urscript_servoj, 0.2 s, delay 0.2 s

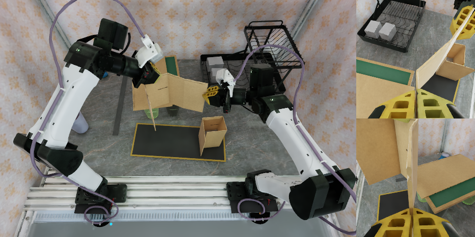R joints 10 67 59 -25 -59 -28, 271 -107 304, 26 92 -28, 96 -28 -3, 2. L joints -23 94 113 -67 34 30, 311 53 366, 26 -74 -63, -94 -35 2, 2. Camera -131 -2 854, 49 -1 -87, -2 -100 0
servoj([0.1701, 1.1693, 1.0245, -0.4443, -1.0244, -0.4957]) # right
rq_move(249) # right
servoj([-0.3997, 1.6358, 1.9684, -1.1741, 0.5868, 0.5289]) # left
rq_move(249) # left

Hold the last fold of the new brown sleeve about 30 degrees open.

servoj([0.3585, 0.9745, 0.8854, -0.2365, -0.4579, -0.1525]) # right
rq_move(255) # right
servoj([-0.4308, 1.6860, 2.0136, -1.0527, 0.4461, 0.3796]) # left
rq_move(255) # left
